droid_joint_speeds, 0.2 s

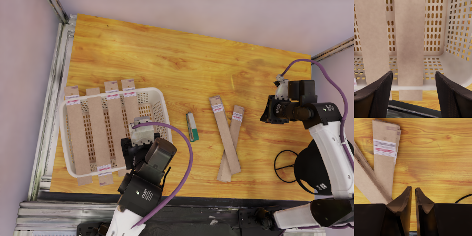R joints 3 113 99 -63 2 6, 399 -290 120, 22 -2 -97, -7 -100 1, 4. L joints -30 81 67 -51 -20 -35, 287 185 155, 51 10 -85, 16 -99 -1, 57. Camera 302 198 827, 13 -19 -97, -2 -98 19

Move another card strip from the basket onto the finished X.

[0.00, 0.00, 0.00, 0.00, 0.00, 0.00, 0.95, -0.01, 0.01, 0.00, 0.00, -0.01, -0.01, 0.33]
